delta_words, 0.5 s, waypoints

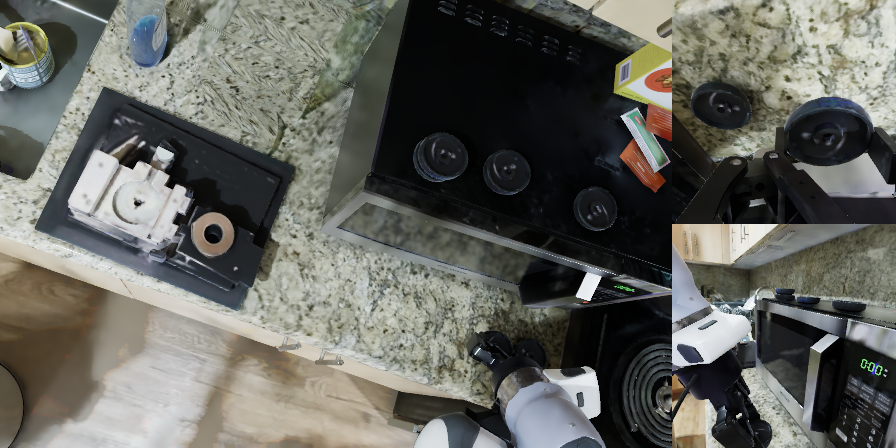R 495 918 23, 23 89 39, -86 0 51, 61. Camera 1006, 24 95 22, 97 -24 0

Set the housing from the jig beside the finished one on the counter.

R right 32 down 41 away 14 tipnear 3 tipleft 2 close 40
